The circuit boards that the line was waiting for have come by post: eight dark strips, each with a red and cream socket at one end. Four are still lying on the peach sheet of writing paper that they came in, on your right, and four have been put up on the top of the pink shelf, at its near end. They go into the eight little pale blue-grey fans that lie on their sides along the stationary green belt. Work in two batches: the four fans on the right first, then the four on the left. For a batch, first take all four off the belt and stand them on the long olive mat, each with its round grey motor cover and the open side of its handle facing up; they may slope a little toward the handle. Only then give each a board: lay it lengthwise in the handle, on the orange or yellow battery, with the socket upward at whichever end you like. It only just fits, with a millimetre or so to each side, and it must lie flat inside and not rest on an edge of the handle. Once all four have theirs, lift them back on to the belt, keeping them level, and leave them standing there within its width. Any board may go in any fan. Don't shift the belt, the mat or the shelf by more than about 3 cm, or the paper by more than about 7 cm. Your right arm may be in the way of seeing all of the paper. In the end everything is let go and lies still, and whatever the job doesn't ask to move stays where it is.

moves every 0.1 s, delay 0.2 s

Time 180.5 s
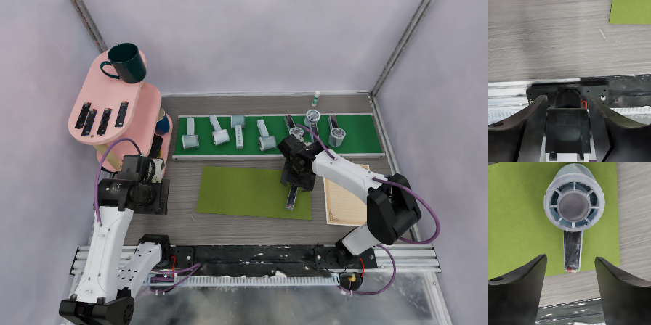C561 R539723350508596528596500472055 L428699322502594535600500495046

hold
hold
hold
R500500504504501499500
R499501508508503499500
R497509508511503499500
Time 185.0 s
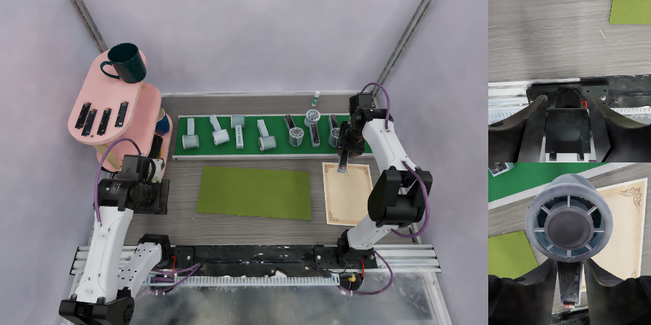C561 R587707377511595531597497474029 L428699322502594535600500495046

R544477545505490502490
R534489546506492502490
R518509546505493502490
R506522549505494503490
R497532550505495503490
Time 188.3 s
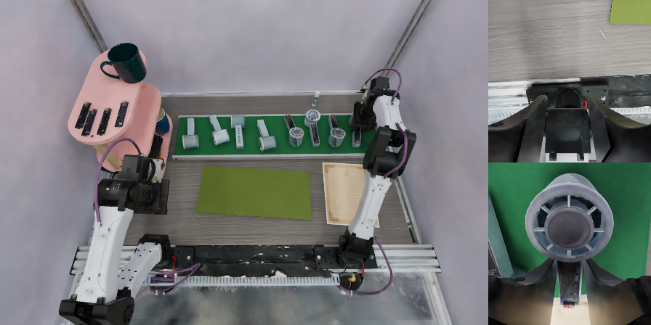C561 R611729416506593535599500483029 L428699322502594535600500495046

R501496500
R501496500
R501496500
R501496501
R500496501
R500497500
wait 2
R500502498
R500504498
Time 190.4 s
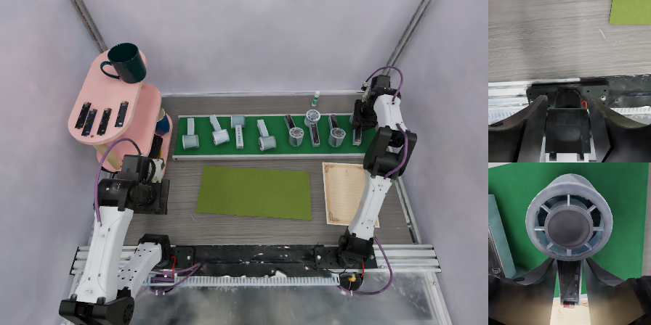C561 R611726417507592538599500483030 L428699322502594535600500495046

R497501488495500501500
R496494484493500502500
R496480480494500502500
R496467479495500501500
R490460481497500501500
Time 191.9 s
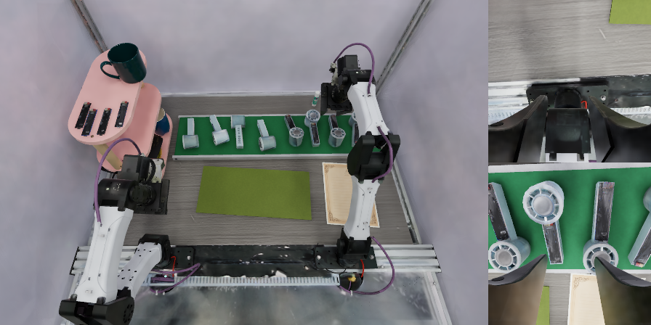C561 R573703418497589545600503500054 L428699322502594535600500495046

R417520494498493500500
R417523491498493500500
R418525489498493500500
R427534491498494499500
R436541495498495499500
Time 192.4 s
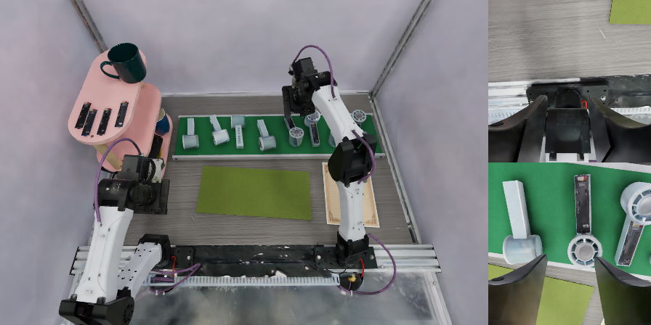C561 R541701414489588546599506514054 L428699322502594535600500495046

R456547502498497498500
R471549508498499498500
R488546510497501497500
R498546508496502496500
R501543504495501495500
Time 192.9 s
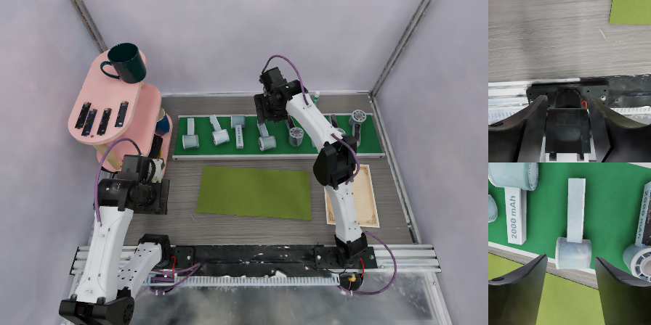C561 R516706410481586546597508525054 L428699322502594535600500495046

R503541501494501494500
R503539500494501494500
R503539500494501494500
R503539500494501494500
R503539500494501494500
R503536498494501495500
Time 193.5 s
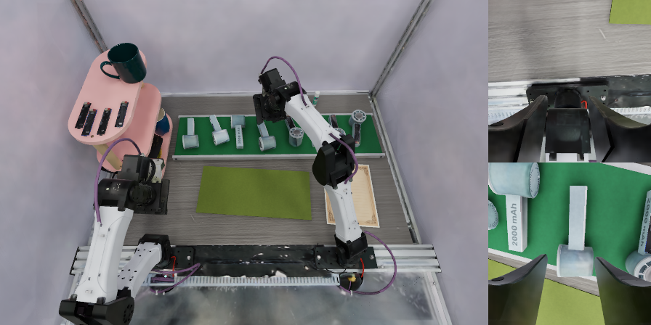C561 R515708412480585548597509524054 L428699322502594535600500495046

R502527497495500496500
R501511498498500498500
R499498501
R498493501
R498493500
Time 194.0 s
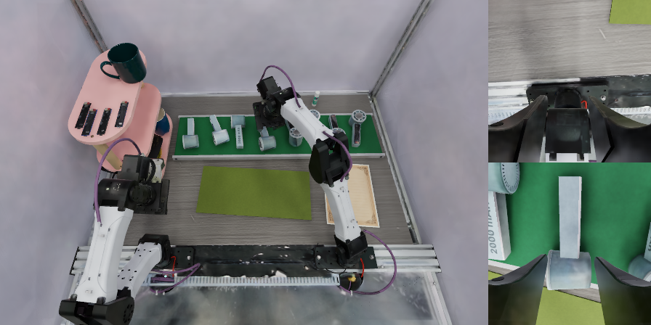C561 R516719412485589542597505523054 L428699322502594535600500495046

R498494500
R499494500
R499494500
R500494501
R500494500
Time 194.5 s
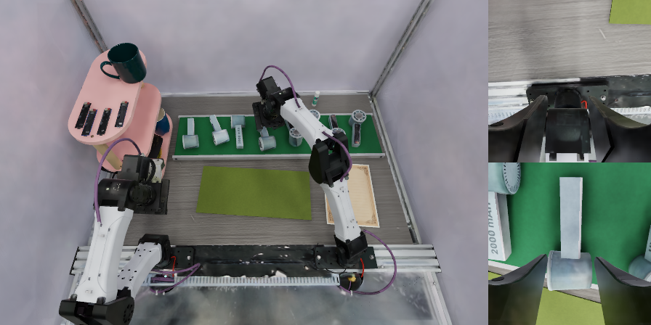C561 R516719412485589543597505523054 L428699322502594535600500495046

R500495500
R500495500
R500495500
R500495500
R500495500
R500495500
R500496500
R500496500
R500498500
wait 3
R499504503
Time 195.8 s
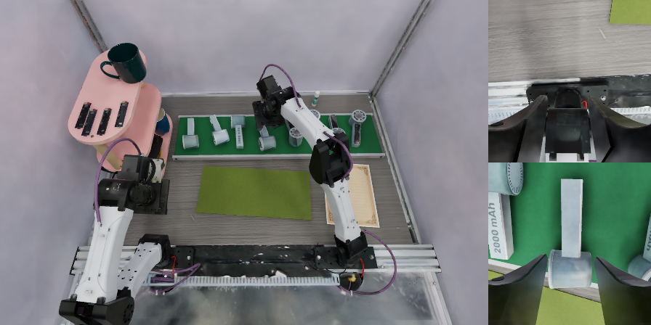C561 R516717412485589544597505523054 L428699322502594535600500495046

R497507505501500501500
R496515508
R495524510
R497533508
R498541504497501499500
R500540502496501498500
R500536501496501498500
R501533501495501498500
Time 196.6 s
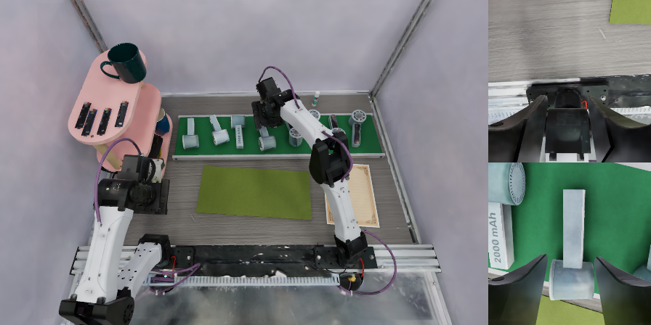C561 R514720414483587547597506523054 L428699322502594535600500495046

R502534499494501498500
R502532498494501498500
R502530498495501498500
R502529498495501498500
R502529498495501498500
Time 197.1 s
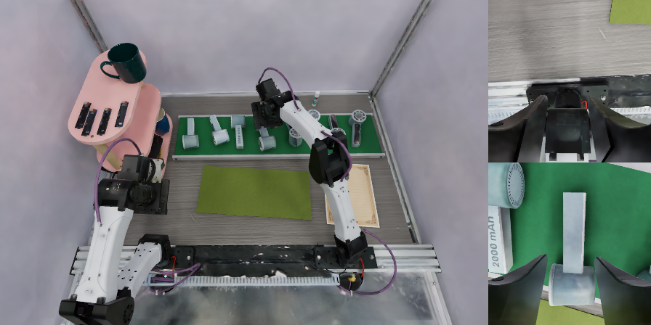C561 R514721415483586547597506523054 L428699322502594535600500495046

R502527498495500498500
R502520497496500498500
R502509498
hold
R500495502
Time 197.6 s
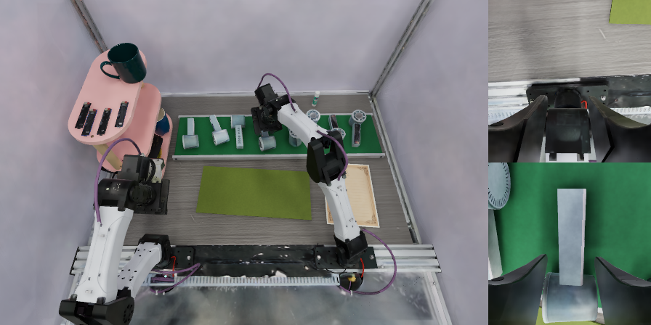C561 R514728414485589543597505523054 L428699322502594535600500495046

R500495501
R500495501
R500495501
R500495501
R500495501
R499495501
R499495501
R499495500
R499495501
R500496501
R500496501
R500496501
R499496500
R499496500
R499496501501500501460
R500496501500500501460
R500496501500500500469
R499496500501500500486
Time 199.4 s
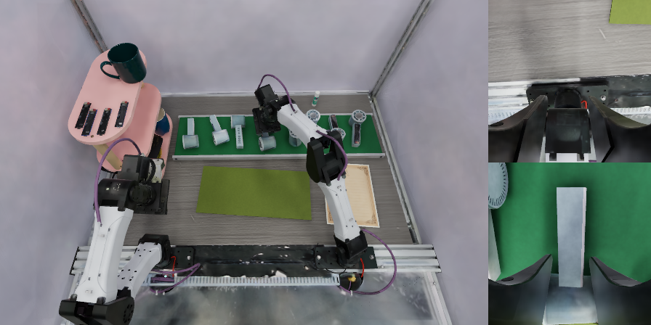C561 R514729414485589543597505523035 L428699322502594535600500495046

R499496500501500500486
R501498501500501500486
R502492498
R503487496499501499490
R503472488
R504458483
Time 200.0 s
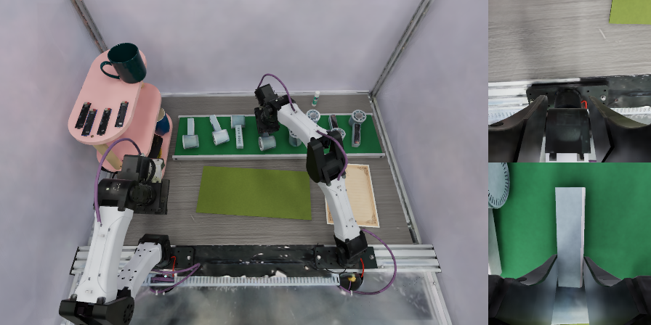C561 R514729414485589542597505523027 L428699322502594535600500495046

R504442472
R502430463501502500490
R500427452
R499432443
R491446448501503502490
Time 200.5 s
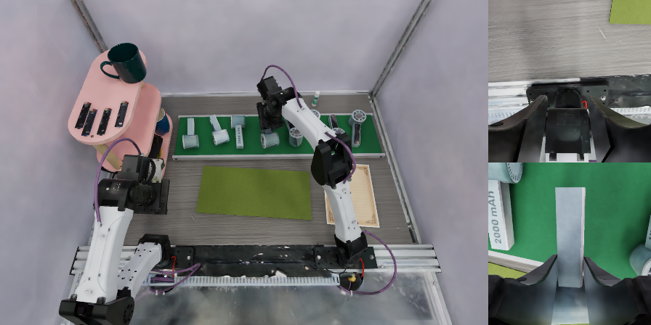C561 R516716409485590542597506522027 L428699322502594535600500495046

R486462455501505504490
R469488473501508510490
R454506488502510515490
R435527499503512523490
R421536506505513530490
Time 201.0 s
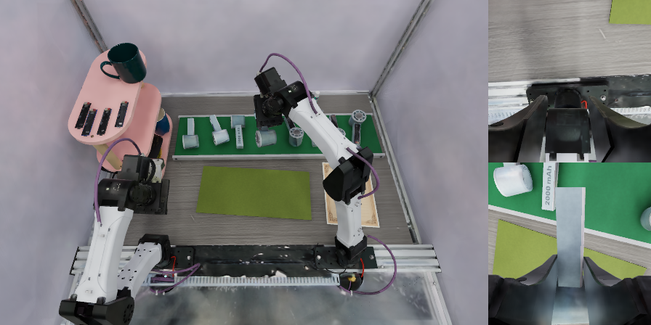C561 R509688392477584550597514521027 L428699322502594535600500495046

R413538502505513537490
R409531499505513543490
R411521488504512548490
R415512479503511551490
R426504466500509553490
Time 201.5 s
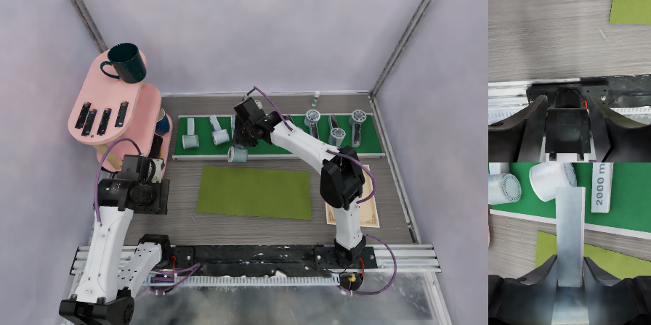C561 R485708386462577552591540508027 L428699322502594535600500495046

R434497458498507554490
R449497452495505550490
R461499450494503546490
R474504456494502537490
R483510463495501529490
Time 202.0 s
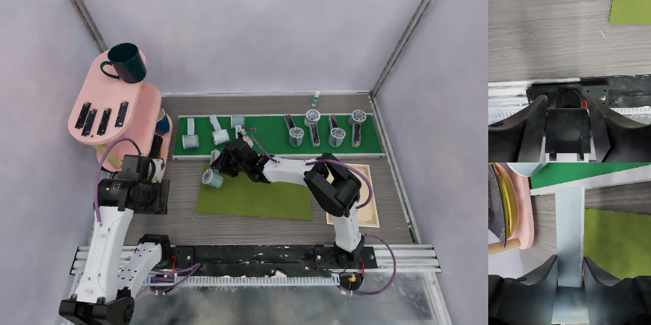C561 R466722371439559552568574496027 L428699322502594535600500495046

R489515478497500520490
R493525487498500513490
R497528493498500507490
R499526493499500505490
R499519493499499504490
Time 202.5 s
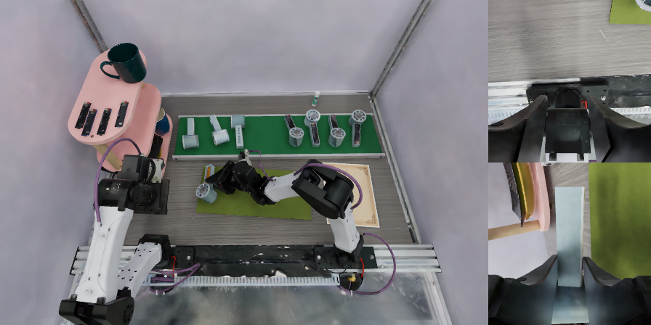C561 R461728358425544550545589489027 L428699322502594535600500495046

R499514494500499504490
R499513493
R500514493
R501515493
R501516493
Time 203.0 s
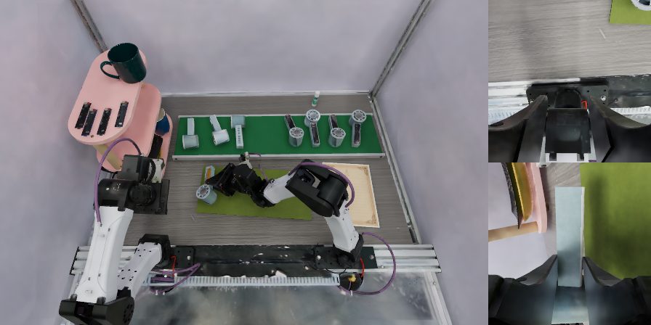C561 R461731358425542551542590489027 L428699322502594535600500495046

R501516492
R501514493
R500507495
R499503496
R499503496
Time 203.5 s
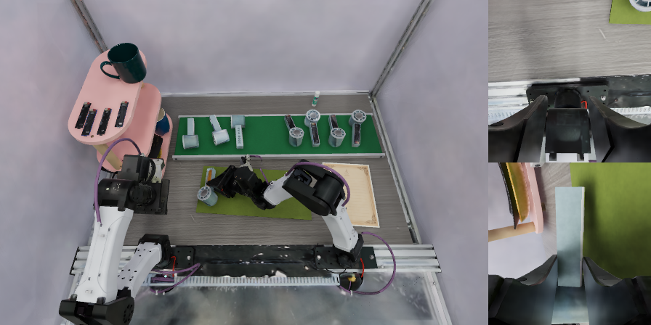C561 R461734358424541551541590487027 L428699322502594535600500495046

R500503497
R501503498
R501503499
R501503500
R501503500
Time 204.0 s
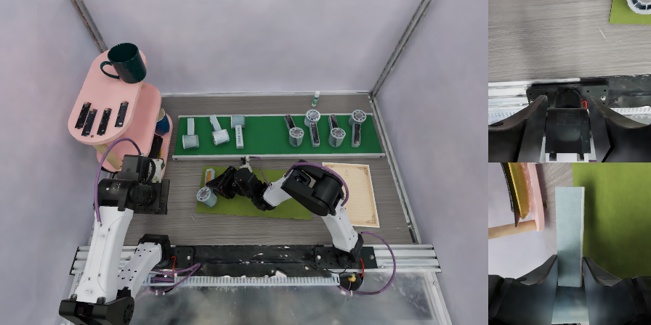C561 R461734357424540550540591488027 L428699322502594535600500495046

R501503500
R501503500
R501503499
R501502499
R501502500
R501502500
R501502499
R501502499
R501502500
R501502500
R501502500
R501502500500500499517 L502496500499499500500
R501502499500500499517 L504492499498497500500
R502501500500500499515 L508483509498497501509
R502498501 L510474519498496502509
R504496502 L513468540499496502507
R505495502 L515467556500496502500
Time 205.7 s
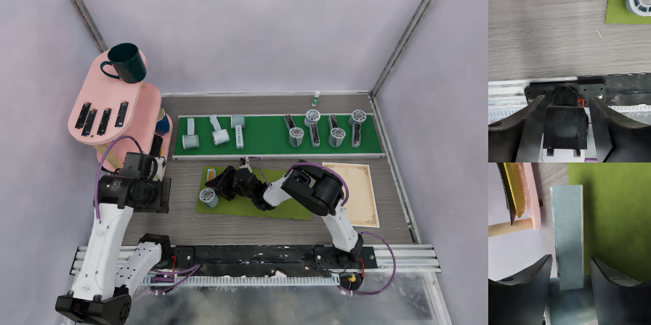C561 R461735356424542549542590488043 L429697322502594534600499495048

R509493503 L513473571500495503500
R514493503501501502500 L511478580501494503500
R521490504500501500500 L508487586503493503500
R526486504 L507493588504493502500
R534483512501502495500 L505501588505494502500
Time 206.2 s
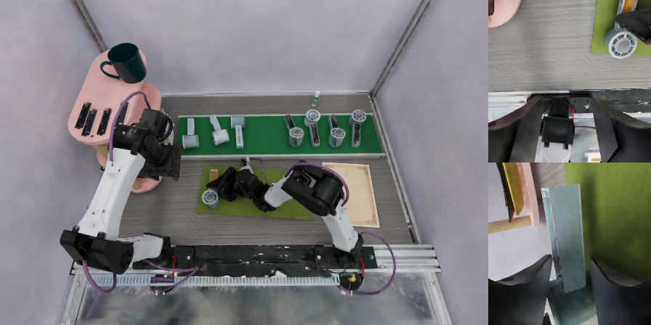C561 R462735355423542548542590489043 L436687344500596529600501497054

R539479519502503492500 L502508589505493502500
R547476532505505488500 L500518588504493503500
R554475541507506485500 L499524586504493503500
R564481546507508481500 L497532583504494503500
R572487548507508477500 L495538580504494503500
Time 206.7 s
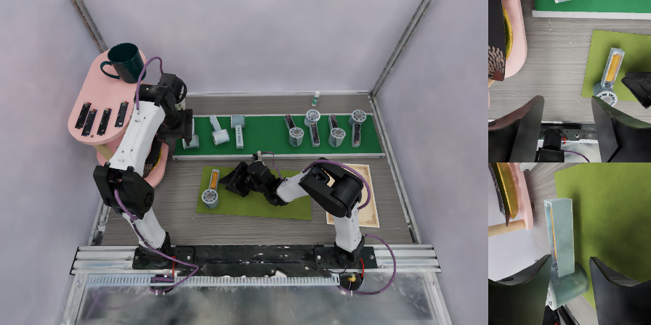C561 R476731360428549549550586488043 L440691381496596528600503502054

R578489545505508475500 L493541573505494503500
R580485542505507475500 L492543568506494502500
R582477536505506476500 L492537552506494502500
R584473531504505476500 L492530542507495502500
R587472521502504476500 L493517526506496502500
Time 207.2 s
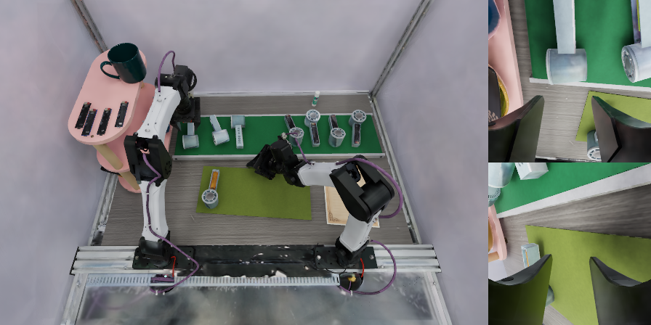C561 R505730376449564558570570485043 L441710409493596528600505507054

R589473513500503475500 L494508517505497501500
R590473501498503475500 L494501512505497501500
R591473493496502476500 L494499508503497501500
R589471482494501477500 L494500506502497501500
R589470476493501477500 L494500504502497502500
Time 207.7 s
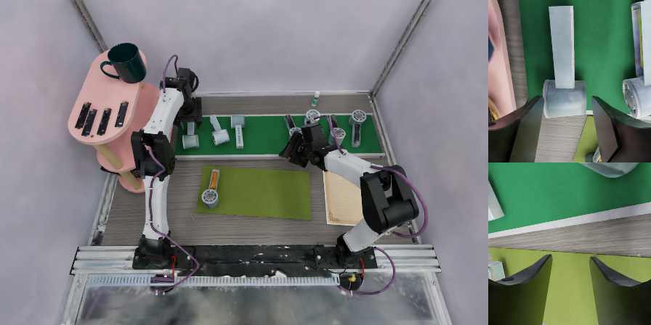C561 R534724382469575559584550481043 L440717416493595531600505509054

R584469464491500478500 L494500504502497502500
R581469456489500479500 L494500504502497502500
R576469446487499481500 L495500503
R571468439486498482500 L496501502
R563468433485498485500 L498501501
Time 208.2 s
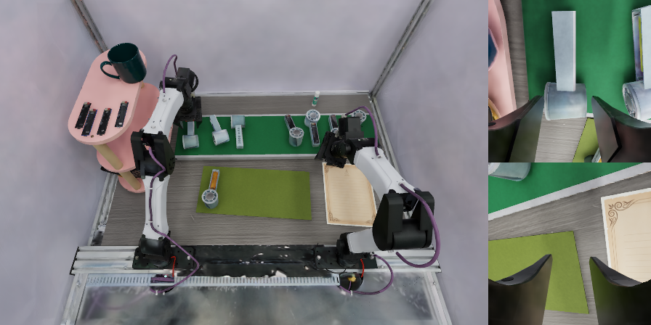C561 R568714371491586550593525474043 L440717417491594532599506510054

R556468429485498486500
R544470435487498489500
R535473441489499490500
R524478457492500493500
R518482470495501494500
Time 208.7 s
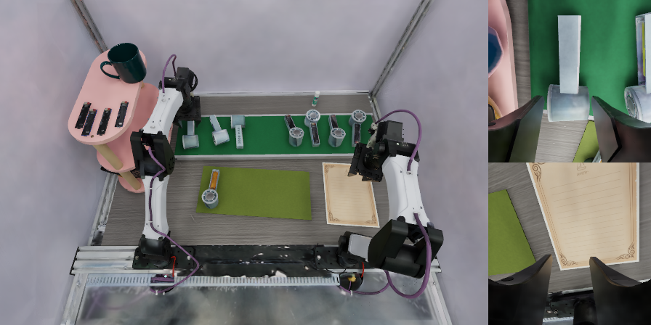C561 R590704349503593537596508472043 L439717418490594533599506512054

R512487484497501496500
R509489491499501496500
R507489496501502496500
R507489498502503496500
R507489499502503496500
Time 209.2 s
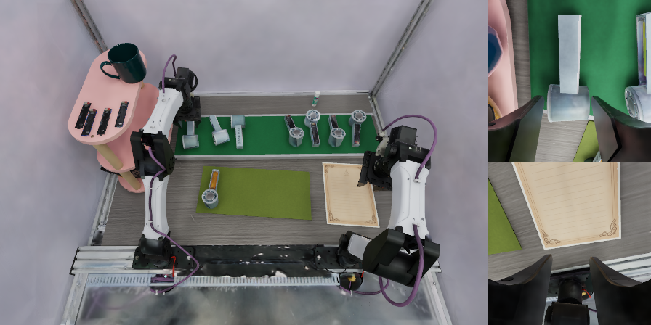C561 R594702340505595530597503474043 L439717417490594533599506512054

R507489500502503496500
R506490500502503497500
R505494500502503498500
R503498499
hold
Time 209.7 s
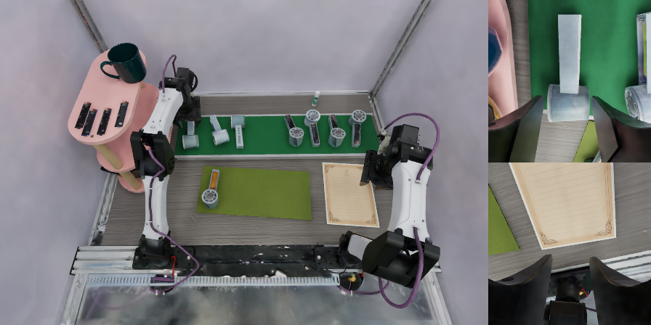C561 R595699340508595531596501473043 L439717417490594533599506512054

hold
hold
hold
hold
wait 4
L500503503501501499500
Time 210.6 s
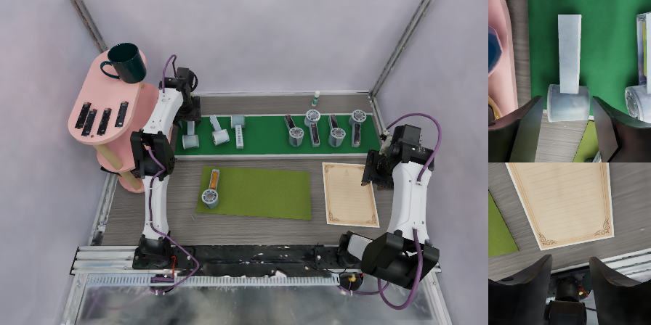C561 R596699340509594532596500472043 L439717417490594533599506512054

L500506507
L500514509502501499500
L500519512503501499500
L499523510502500499500
L499524508
L498518507501500499500
L498513505
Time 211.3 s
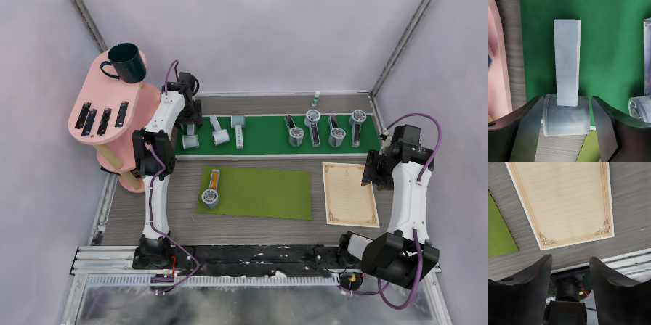C561 R596699340509594532596500472043 L439724418490594532599507512054

L498504506
L498500505
L498498505
L498497504
L497497504
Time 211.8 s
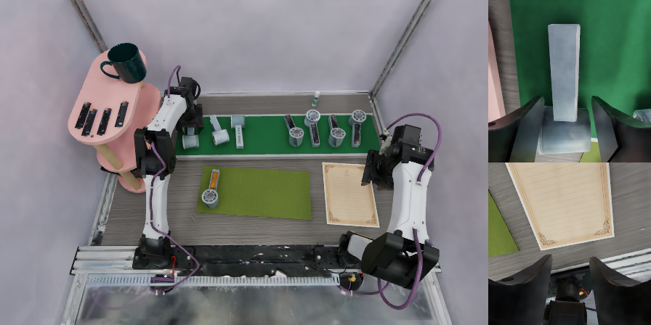C561 R596699340509594532596500472043 L439729418490594531599507512054

L498497503
L498497503
L499497502
L500497502
L500497501
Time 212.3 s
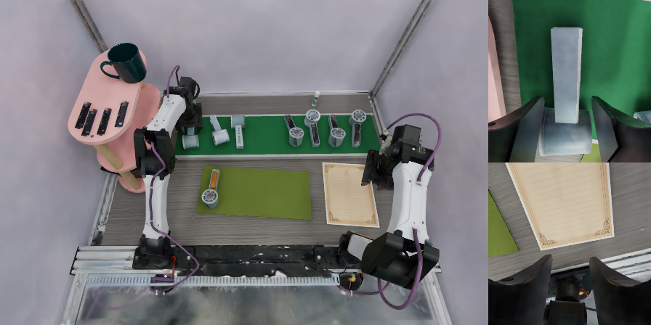C561 R596699340509594532596500472043 L438729419490594532599506512054

L500497501
L500497501
L500497501
L500497501
L500497501
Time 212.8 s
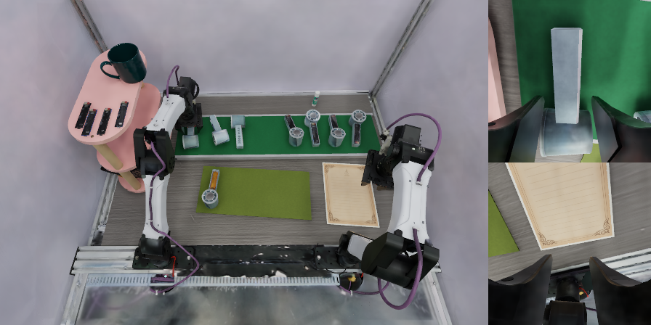C561 R596699340509594532596500472043 L438729419491594532599506512054

L500497501
L500497501
L500498501
L500497501
L500498501
L500497501
L500498501
L500498501
hold
L500498501
L500498501500500500460
L500498500500500500460
L500500499499500500469
L500503497498500500486
L500503497498500500486
L500503497499500500485
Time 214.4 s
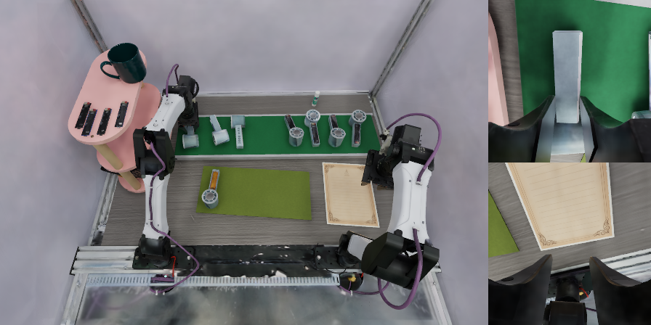C561 R596699340509594532596500472043 L438728420491594534599506512027

L500497495498500500490
L500491492497500501490
L499477486497500501490
L500462482
L500447472500500500490
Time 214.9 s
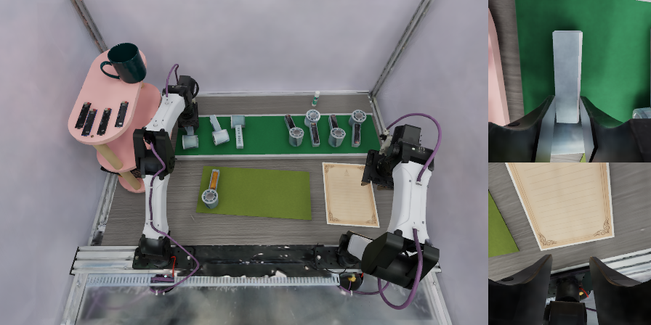C561 R596699340509594532596500472043 L438728419491594532599506512027

L500429464503500500490
L502423460506502503490
L505429456506505507490
L514453461505511515490
L524475468504518522490
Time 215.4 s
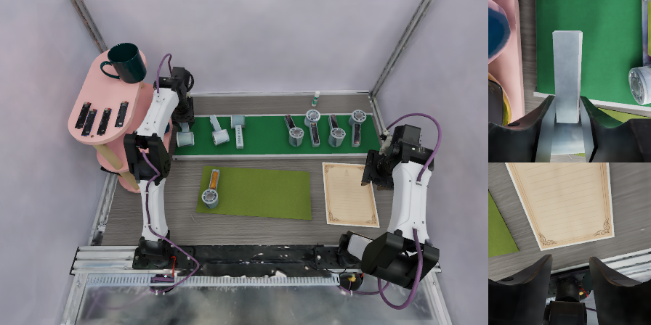C561 R596699340509594532596500472043 L437708410490594534599506512027

L539495476505526530490
L548502482508531534490
L554498485513535537490
L556490486518536537490
L555482481522535537490
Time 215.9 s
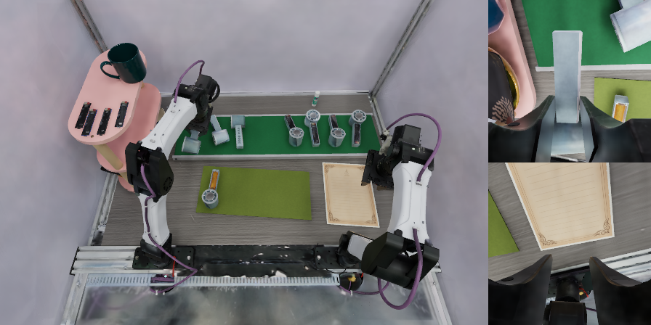C561 R596699340509594532596500472043 L450702397481590539596526487027

L553477476525534537490
L551474468528533536490
L550472461529532535490
L545479457529529530490
L541484457528525525490
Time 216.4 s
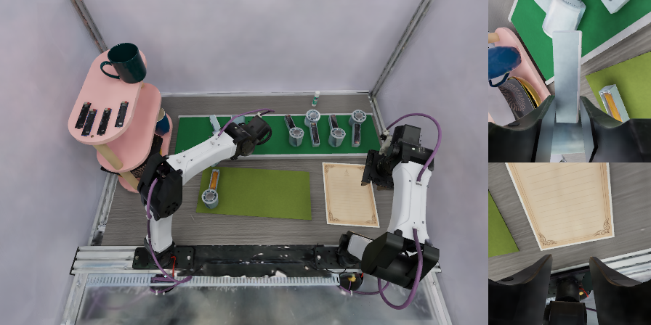C561 R596699340509594532596500472043 L480705381476570567553567449027

L529502465525518517490
L522516473521513511490
L508532487517505506490
L502542496513501503490
L498547502511498502490
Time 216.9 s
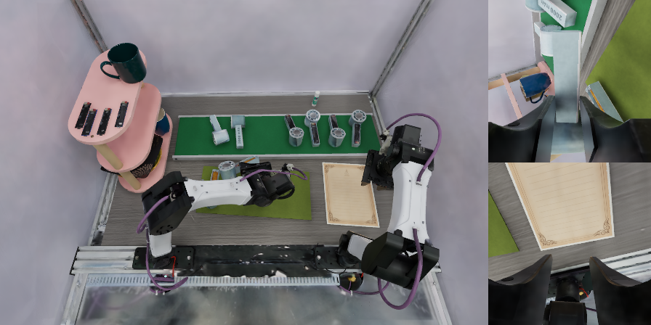C561 R596699340509594532596500472043 L495711362490551586515586451027

L495549502509498503490
L494538501508498503490
L494527501508498502490
L494515501508497502490
L493509501508497502490
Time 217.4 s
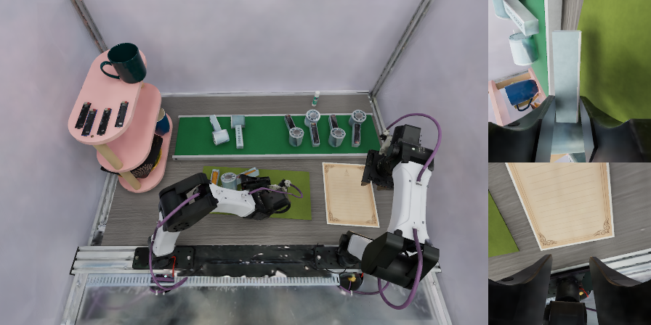C561 R596699340509594532596500472043 L495731361490548587511587453027

L492504500508497503490
L491503500507497503490
L491503499506498504490
L491503499506498504490
L491503498505498504490
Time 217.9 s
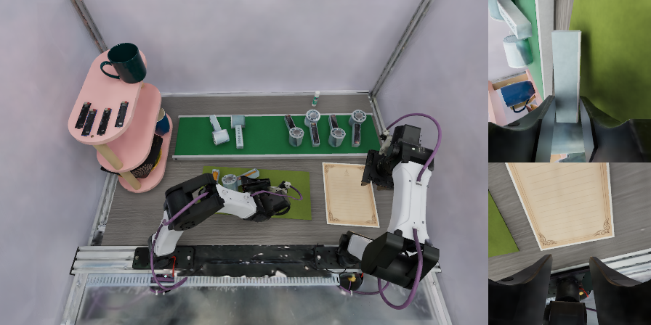C561 R596699340509594532596500472043 L496734362490546588512588455027

L491503498505498504490
L491503498505498503490
L491503498504498503490
L492503498502498503490
L493503498501499503490
